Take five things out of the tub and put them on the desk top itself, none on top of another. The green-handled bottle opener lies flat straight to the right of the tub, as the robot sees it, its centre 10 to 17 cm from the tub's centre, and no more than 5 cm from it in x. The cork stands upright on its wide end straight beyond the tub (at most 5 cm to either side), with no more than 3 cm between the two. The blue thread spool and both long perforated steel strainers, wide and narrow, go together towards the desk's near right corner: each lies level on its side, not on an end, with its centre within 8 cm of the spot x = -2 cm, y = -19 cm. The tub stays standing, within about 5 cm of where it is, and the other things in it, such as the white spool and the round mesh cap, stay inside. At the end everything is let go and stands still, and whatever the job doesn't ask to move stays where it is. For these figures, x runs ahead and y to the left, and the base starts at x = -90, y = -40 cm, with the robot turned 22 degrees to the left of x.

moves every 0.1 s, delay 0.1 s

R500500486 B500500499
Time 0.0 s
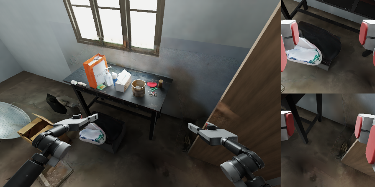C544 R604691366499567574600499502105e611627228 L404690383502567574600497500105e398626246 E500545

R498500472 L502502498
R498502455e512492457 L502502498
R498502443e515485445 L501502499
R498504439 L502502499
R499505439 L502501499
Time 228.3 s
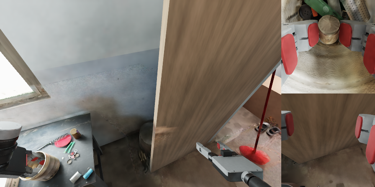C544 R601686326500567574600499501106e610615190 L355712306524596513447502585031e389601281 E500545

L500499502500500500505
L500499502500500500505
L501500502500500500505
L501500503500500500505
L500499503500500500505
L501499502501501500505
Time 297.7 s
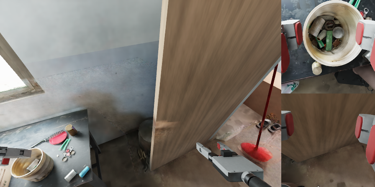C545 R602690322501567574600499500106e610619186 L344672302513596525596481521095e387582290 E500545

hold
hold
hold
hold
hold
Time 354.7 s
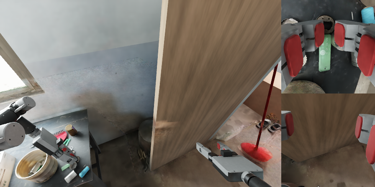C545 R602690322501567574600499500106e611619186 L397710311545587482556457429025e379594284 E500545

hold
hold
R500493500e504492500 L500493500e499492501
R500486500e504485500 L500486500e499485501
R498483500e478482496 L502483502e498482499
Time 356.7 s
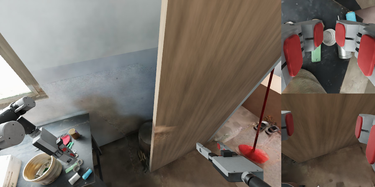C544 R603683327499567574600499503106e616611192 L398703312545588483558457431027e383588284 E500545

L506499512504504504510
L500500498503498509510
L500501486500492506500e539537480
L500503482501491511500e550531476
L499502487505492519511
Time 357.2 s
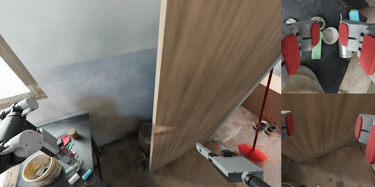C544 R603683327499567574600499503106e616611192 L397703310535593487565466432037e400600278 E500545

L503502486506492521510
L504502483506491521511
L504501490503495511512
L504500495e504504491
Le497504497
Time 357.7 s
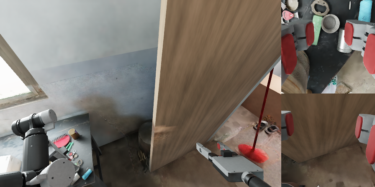C544 R603683327499567574600499503106e616611192 L398704304507600497580492440056e430608263 E500545

hold
hold
hold
hold
hold
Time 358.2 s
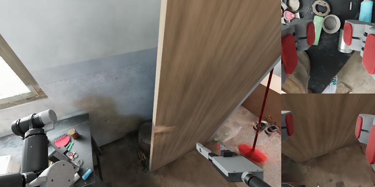C544 R603683327499567574600499503106e616611192 L398704304507600497580493440054e429609262 E500545

hold
hold
hold
hold
hold
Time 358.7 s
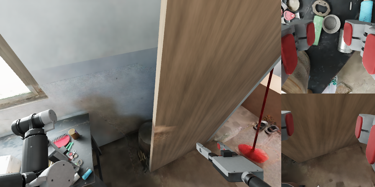C544 R603683327499567574600499503106e616611192 L398704304507600497580493440054e429609262 E500545

hold
hold
hold
hold
L500502499501518499500
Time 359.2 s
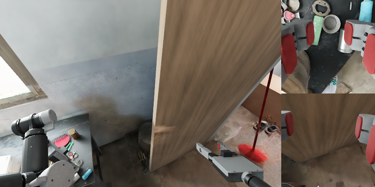C544 R603683327499567574600499503106e616611192 L398704304507600497580493440056e429610262 E500545

L501504499502535499500
L501505499502539500500
L501505499502539500500e480516487
L501504498501538500500e475517485
L500505498501539501500
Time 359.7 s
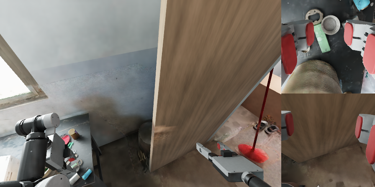C544 R603683327499567574600499503106e616611192 L399706304506600496527495404057e423615258 E500545

L500505499502539500500
L501504498502539499500
L501504498502539500500e476509489
L501505499502539500500e474509489
L500505499501540500500
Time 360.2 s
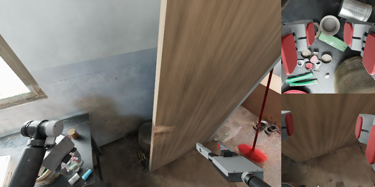C544 R603683327499567574600499503106e616611192 L400708304503600497453499412056e412620252 E500545

L500504498501539500500
L500507499501527500500
L500510499501515500500
L500511499501507500500
L500513498500501501505
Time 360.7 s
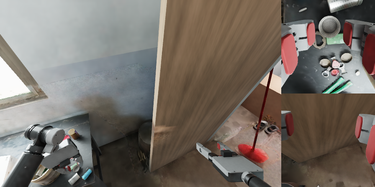C544 R603683327499567574600499503106e616611192 L400712304502600498415500447054e404622248 E500545

L500507498
hold
hold
hold
hold
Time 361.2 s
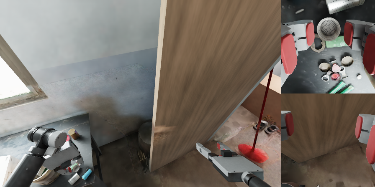C544 R603683327499567574600499503106e616611192 L400715303501600498415500447057e404623247 E500545

hold
hold
hold
hold
hold
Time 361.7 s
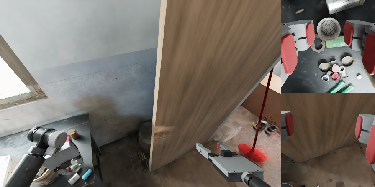C544 R603683327499567574600499503106e616611192 L400715303501600498415500447056e404623247 E500545

hold
hold
hold
hold
hold
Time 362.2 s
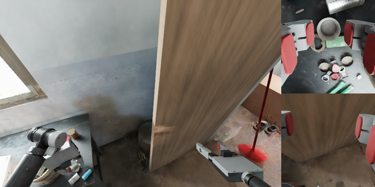C544 R603683327499567574600499503106e616611192 L400715303501600498415500447056e404623247 E500545

hold
hold
hold
hold
hold
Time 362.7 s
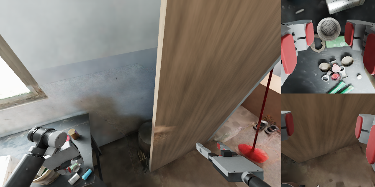C544 R603683327499567574600499503106e616611192 L400715303501600498415500447058e404623247 E500545

hold
hold
hold
hold
hold
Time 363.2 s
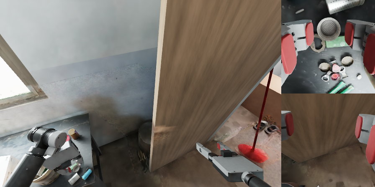C544 R603683327499567574600499503106e616611192 L400715303501600498415500447059e404623247 E500545

hold
hold
hold
hold
hold
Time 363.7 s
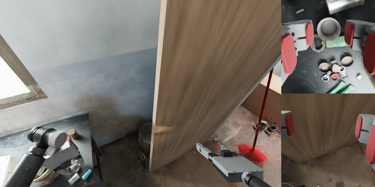C544 R603683327499567574600499503106e616611192 L400715303501600498415500447059e404623247 E500545

hold
hold
hold
hold
hold
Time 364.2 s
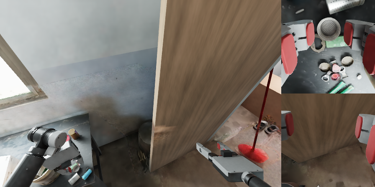C544 R603683327499567574600499503106e616611192 L400715303501600498415500447057e404623247 E500545

hold
hold
hold
hold
hold
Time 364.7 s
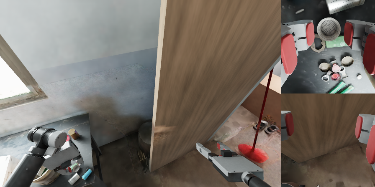C544 R603683327499567574600499503106e616611192 L400715303501600498415500447056e404623247 E500545

hold
hold
hold
hold
L500503500
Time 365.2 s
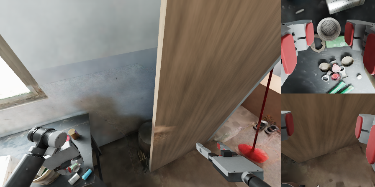C544 R603683327499567574600499503106e616611192 L400715303501600498415500447057e404623247 E500545

L500506500
L500507498
L500507498500499499500
L500504499500499499482
L500501499500500500481
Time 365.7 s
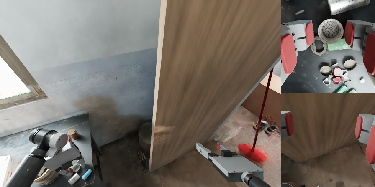C544 R603683327499567574600499503106e616611192 L401718303502600498415500447051e404623246 E500545

hold
hold
hold
hold
hold
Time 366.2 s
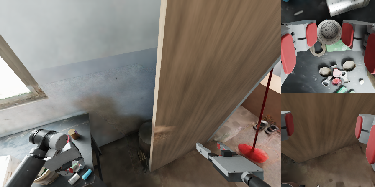C544 R603683327499567574600499503106e616611192 L401718303502600498415500447039e404623246 E500545

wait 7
L500500501
L500500500500500501505
L500499500500500501505
L500496500
L500493500
L500492500
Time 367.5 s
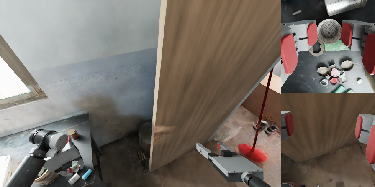C544 R603683327499567574600499503106e616611192 L400718302501600497416499446042e404623246 E500545

L500492501
L500496501
hold
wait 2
L496486501498496499500
L492474502495491499500
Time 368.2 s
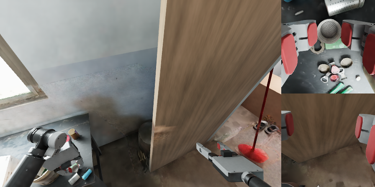C544 R603683327499567574600499503106e616611192 L400714302502600497416499446042e404622248 E500545

L490467506495489499500
L489462506494488498500
L484461506495484498500
L482461506497481499500
L479461505499478500500
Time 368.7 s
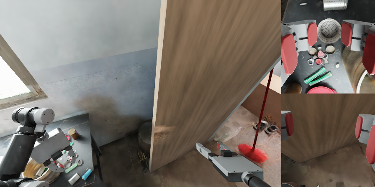C544 R603683327499567574600499503106e616611192 L394696303507599487432495427042e401615263 E500545

L476462503499476500500
L473469501500475499500
L471474500501473499500
L469484497502471498500
L468492496503470496500e477497496
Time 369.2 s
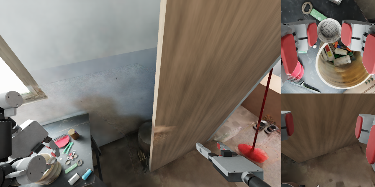C544 R603683327499567574600499503106e616611192 L379679303514599491474495404042e395609271 E500545

L466496493502470496500e476498492
L464498492502469497500
L469499493502473497500
L474499494502477497500
L486499497501487499500
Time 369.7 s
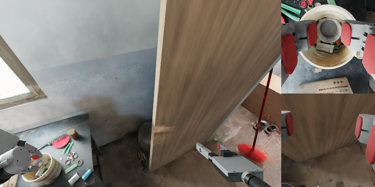C544 R603683327499567574600499503106e616611192 L363678299522597506527500404042e385607268 E500545

L497500499
hold
hold
hold
L499511500499502504500
L499523501497504509500
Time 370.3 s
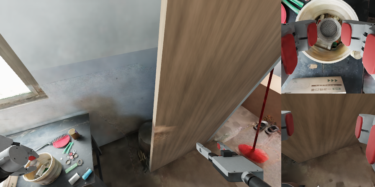C544 R603683327499567574600499503106e616611192 L360679298521597508534500406042e385608267 E500545

L501530499497504509500
L503531500498504507500
L504530499498502503500
L505530499
L505524500500500499500
